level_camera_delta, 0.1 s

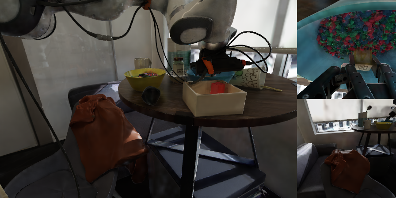R 233 175 656, 16 79 59, -98 9 15, 31. Camera 209, -2 36 93, 100 5 0

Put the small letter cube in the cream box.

R498471494500500501469
